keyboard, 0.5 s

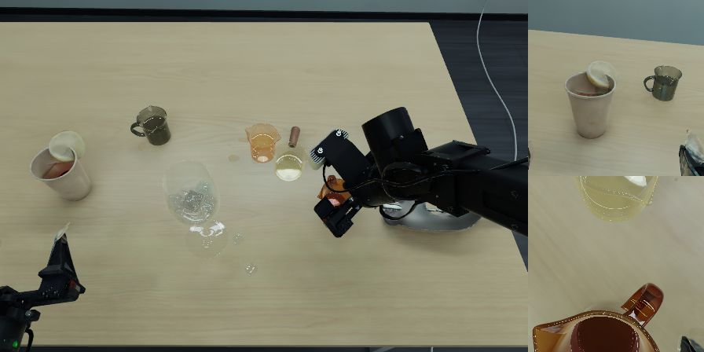R 128 549 301, -35 87 34, 70 1 72, 87. L -313 447 169, -10 14 99, 99 -7 11, 88. Camera 600, 0 85 53, 100 0 0

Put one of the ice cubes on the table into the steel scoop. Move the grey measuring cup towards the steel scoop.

R> d3 r48 s17 e1 j1 L> d12 f7 w53 k10 e10 j1
